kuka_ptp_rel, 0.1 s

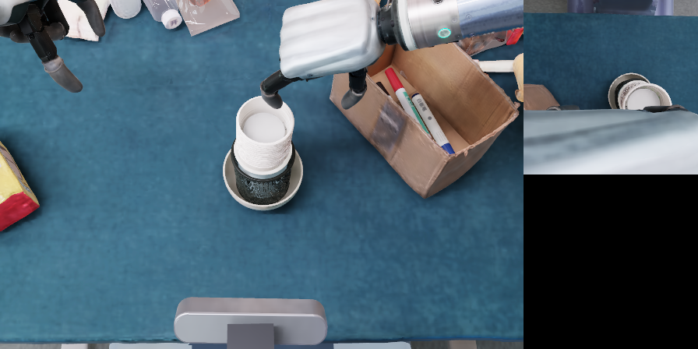R joints 80 -57 -5 -70 -136 64 48, 370 -56 256, -26 1 -97, -5 100 2, 70, tips -17 85 129, -31 145 144, -34 76 91, -46 75 79, -60 76 58. L joints -75 -25 1 -114 41 10 -21, 403 212 283, -23 -63 -74, 97 -7 -24, 86, tips 6 77 133, 18 155 138, 25 79 87, 42 76 78, 55 79 64. Camera -7 -5 859, 42 1 -91, 4 -100 1

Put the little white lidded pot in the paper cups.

R: PTP_REL {A1 -1.34, A2 0.56, A3 -0.46, A4 1.72, A5 -0.73, A6 2.68, A7 0.34}
R: GRIP(77.4)
L: GRIP(91.7)
